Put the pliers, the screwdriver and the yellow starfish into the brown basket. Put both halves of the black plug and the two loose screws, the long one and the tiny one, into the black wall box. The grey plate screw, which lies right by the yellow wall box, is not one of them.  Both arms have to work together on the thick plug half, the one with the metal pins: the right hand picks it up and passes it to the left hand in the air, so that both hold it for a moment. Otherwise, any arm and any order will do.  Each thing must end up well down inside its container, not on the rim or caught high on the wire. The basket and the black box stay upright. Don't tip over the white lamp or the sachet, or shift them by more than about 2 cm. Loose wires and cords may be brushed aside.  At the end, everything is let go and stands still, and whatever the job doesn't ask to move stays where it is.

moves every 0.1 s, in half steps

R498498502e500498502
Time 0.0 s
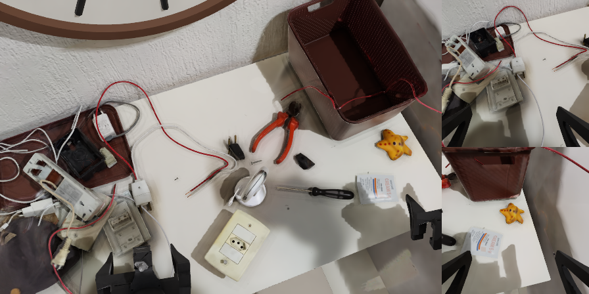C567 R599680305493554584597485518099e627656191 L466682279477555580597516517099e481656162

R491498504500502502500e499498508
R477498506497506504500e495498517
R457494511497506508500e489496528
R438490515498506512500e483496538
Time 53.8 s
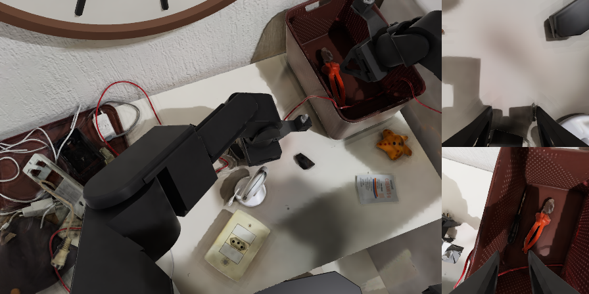C567 R562667364460587530575512565034e639611300 L519707334501600500526500404051e469622288

L505506495
L505506495
L501506494
L499506496
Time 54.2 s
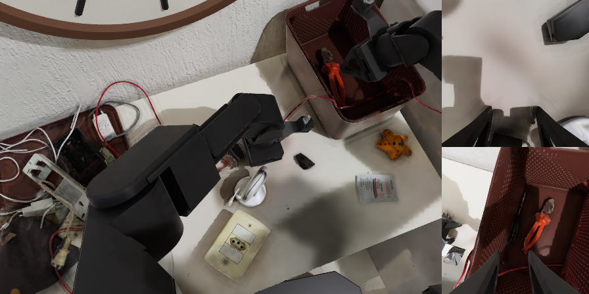C567 R562667364460587530575512565034e639611300 L520707334501600501525500403051e470623288

L499504496
L498502498
L498502498
L498502498
L498502498
L498502498
L498502498
L498502498
L498502498
L498502498
L494502497
L489500496
L489502496
L491502496
L493502495500500500484
L493502496500500500484
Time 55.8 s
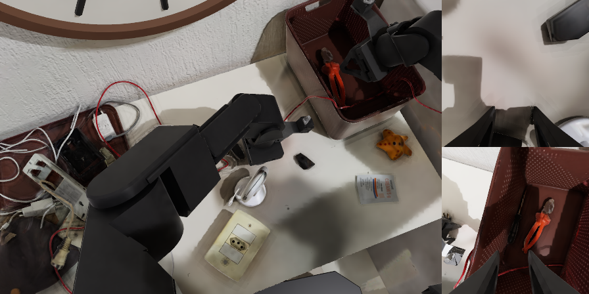C567 R562667364460587530575512565034e639611300 L520708334501600501525500403039e470623288

L493502496500500500492
L491504496
L491504496
L491502496
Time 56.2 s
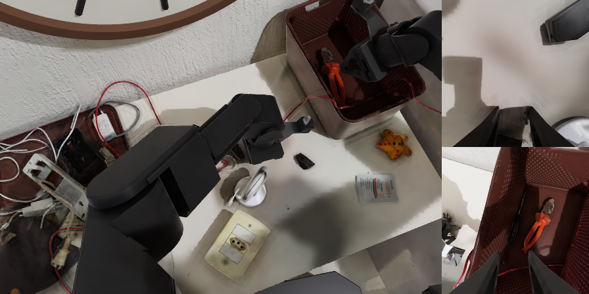C567 R562667364460587530575512565034e639611300 L520708334501600501525501403034e469623288

L491502496500498502484
L493502496500498502484
L494500499500498502491
L496500499
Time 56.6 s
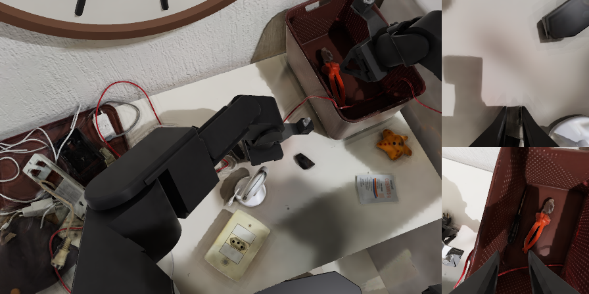C567 R562667364460587530575512565034e639611300 L520707333501600501525500403017e469623288

L496498501
L496498501
L496498501498498500482
L496498501498498500482
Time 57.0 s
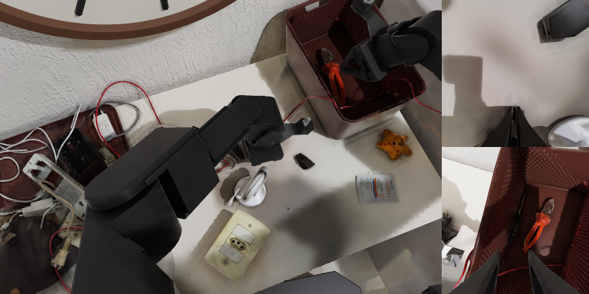C567 R562667364460587530575512565034e639611300 L520707333500600501525501403003e469623287

L495496503500498500495
L497496504
L497496504
L495498503
L497496504
L498496502
L499486504501500496498
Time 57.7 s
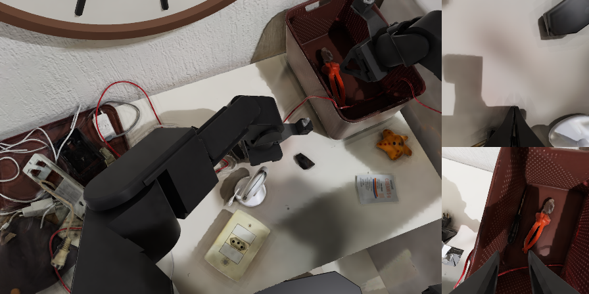C567 R562667364460587530575512565034e639611300 L519707333500600500525500403002e468623287

L501478506502500490498
L502462513505500487498
L511450518505500483498
L516436523509502477498
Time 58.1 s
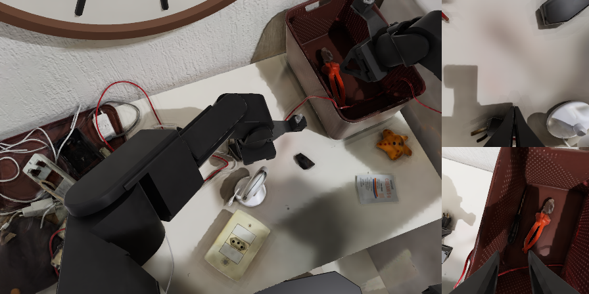C567 R562667364460587530575512565034e639611300 L518704333508600500526498403002e463622286

L513428525511502476498
L508444524509502485498
L508464522507502493498
L517476518505502495498
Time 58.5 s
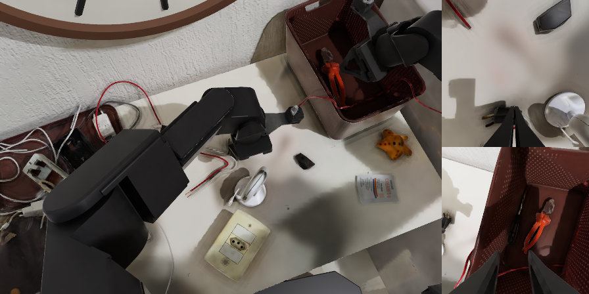C567 R562667364460587530575512565034e639611300 L517698334515599503526499403002e457621284

L517478516
L515478517
L515478517
L513480515
L511486508
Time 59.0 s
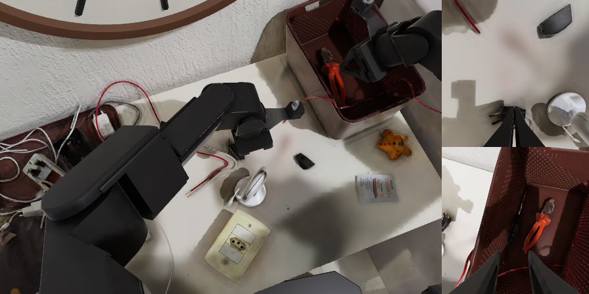C567 R562667364460587530575512565034e639611300 L517696336516599504526500403002e457620285

L508494502
L506498501
L504498501
hold
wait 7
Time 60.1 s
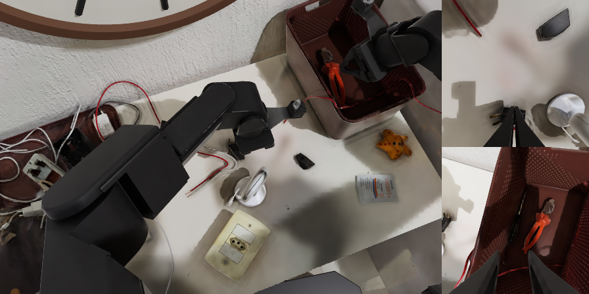C567 R562667364460587530575512565034e639611300 L518696336516599504526500403002e457620285

hold
hold
hold
R504494489502504500540 L475486501500484498498
R507488477506508501540 L453470501501468496498
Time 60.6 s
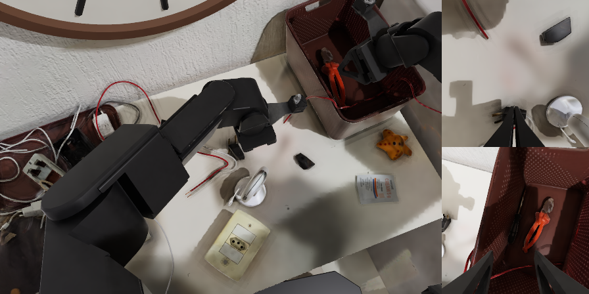C567 R562666364461587531577512563048e639611300 L519694337517598505530500404002e457620285

R509484463508508502540 L430470492501464494499
R510482457507508504530 L410488482499464496499
R509480455511508504518 L415498475498464498499
R509482453512510502507 L425492477500464498499
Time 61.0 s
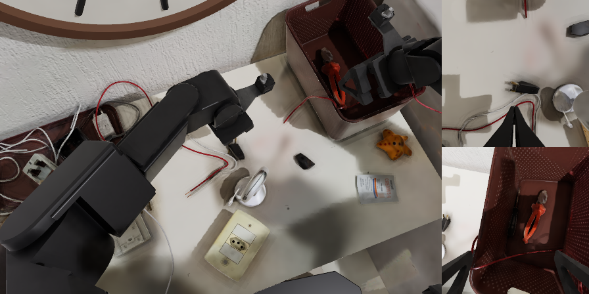C567 R566664356463584541583509555097e646613292 L505686339518597514557501418002e445622276

R508486449511508504500 L427488478501464496499
R508486451513508505500 L423492479499464496499
R516492450511508504500 L419498478498462498499
R516494450511506504500 L417500478498462500499
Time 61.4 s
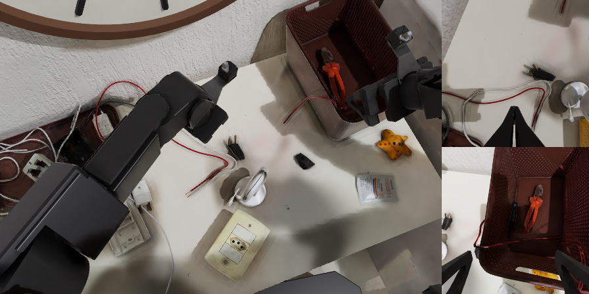C567 R569663347465578551587507550098e651615284 L492681339517596521577500436002e437623267

R521498453512508502500 L419502474498464500499
R519502453511508504500 L417504476498464502499
R519508455513506505500 L417506476498464502499
R521512455511506504500 L417506476498462502499
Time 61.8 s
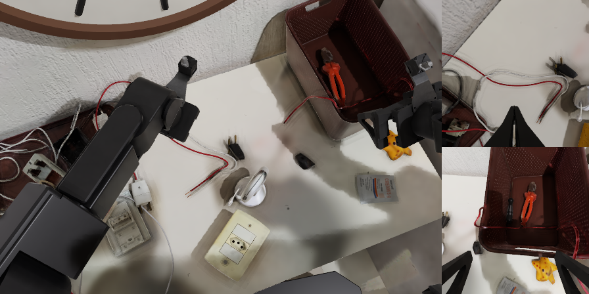C567 R574664339466572561589505544098e656616276 L478680339512596526591500459002e432624259

R526518460511506504500 L416508473498462502499
R527520467512506502500 L416510473498462502499
R532530472510508500500 L414512473498462502499
R529532477510506502500 L414512473498464502499
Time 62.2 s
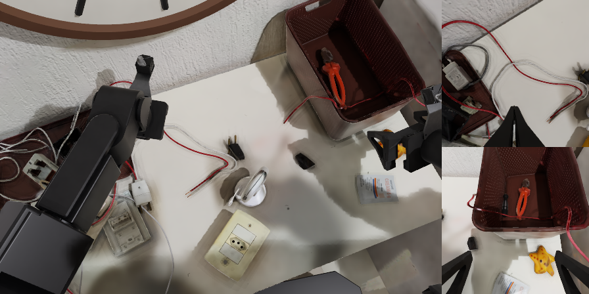C567 R579668332467564569591504541098e659617268 L464679337505596529599499485002e428625253

R532540484508508502500 L414514473496462501498
R538546493508508500500 L413514475498462502498
R539554499504508499500 L411518474497462504499
R538556501502510498500 L408522470493460503499
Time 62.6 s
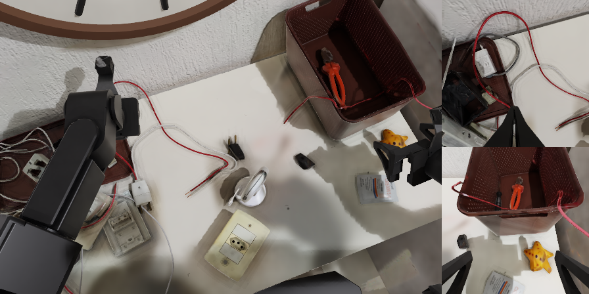C567 R584675331469558575593502537098e660619263 L451678337499595531599497511002e427625249

R534556505504510499500 L404528471493460503499
R527558505502508500500 L402532471493460503499
R521558506500508500500 L404544469491460502499
R517556507502508502500 L407554467491462502499
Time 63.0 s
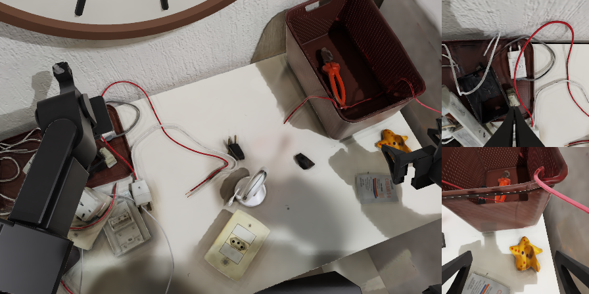C567 R591683332472555579594500534098e660620260 L436682336492595530593497537002e427626247

R507542503500506502500 L435546469491474502499
R510540502496508501500 L461556470489486502498
R503532507500506502500 L480562478490494500498
R503536505 L486566477490494498498
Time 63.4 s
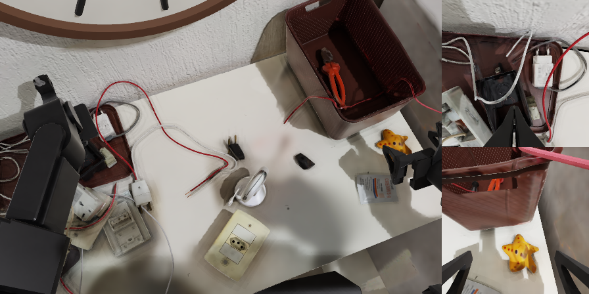C567 R594689334474554580595499531098e659623259 L428689335488596526589499545002e427627248

R500532502500504502500 L489556482492494498499
R500522502 L491538482492496498499
R498524500 L493534482494498501499
R498524502 L494530487
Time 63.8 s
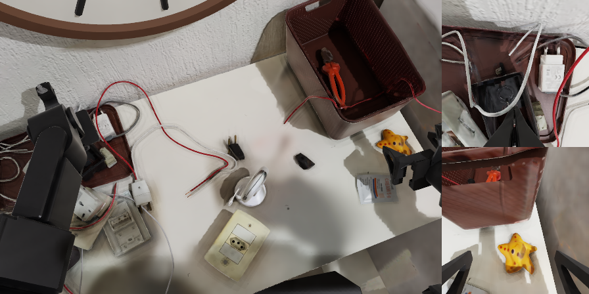C567 R595691335475553581595499530098e658624259 L427695334489596524589499546002e429628249

R498528502497504504500 L497532485494498499499
R498524502499504504500 L497530485494498499498
R496522501 L494528487
R498524502497504504500 L495528485
